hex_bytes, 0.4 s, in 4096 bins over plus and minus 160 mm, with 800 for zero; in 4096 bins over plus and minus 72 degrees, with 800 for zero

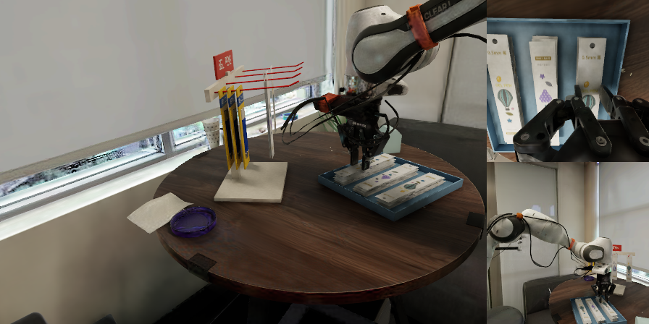R 258 342 730, 0 100 -1, -50 1 86, 32. Camera 386, -4 39 92, 100 9 0

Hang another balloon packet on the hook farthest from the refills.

7C38C758676F97B8CCFFF
